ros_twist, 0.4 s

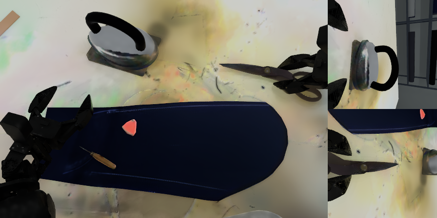R 546 -176 17, 19 68 -70, 96 -27 0, 40. L 484 348 98, 93 -25 -28, -26 -97 0, 92. Camera 157 -3 849, 34 14 -93, 4 -99 -14

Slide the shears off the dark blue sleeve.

right_twist: {linear: {x: 0.001, y: 0.002, z: 0.003}, angular: {x: 0.00, y: 0.00, z: 0.00}}
right_gripper: {position: 0.022}
left_twist: {linear: {x: 0.000, y: 0.000, z: 0.000}, angular: {x: 0.00, y: 0.00, z: 0.00}}
left_gripper: {position: 0.092}
